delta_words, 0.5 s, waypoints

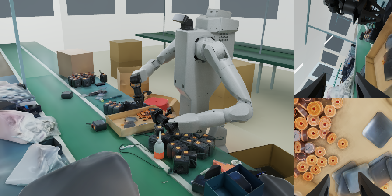R -47 777 1957, 22 96 -18, -28 -11 -95, 40. L 27 706 1672, -61 -16 78, 15 94 31, 42. Camera 902, 0 34 94, 100 0 0

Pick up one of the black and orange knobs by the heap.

R right 11 down 13 near 19 tipaway 5 ccw 30 tipleft 13 close 1 L left 4 up 5 away 26 tipnear 15 cw 15 tipleft 10 open 1
